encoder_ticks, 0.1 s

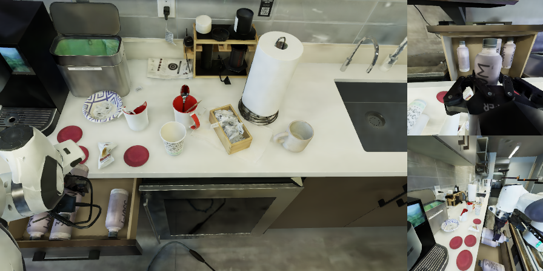R joints 11 -15 18 -167 12 158 17, 323 164 255, 8 4 -100, -2 100 4, 63. Camera 13 -203 1047, 56 -3 -82, 2 -100 5
2174,1875,2258,148,2180,3841,2238,63

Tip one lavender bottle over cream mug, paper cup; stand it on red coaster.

2188,1870,2248,148,2196,3833,2215,23
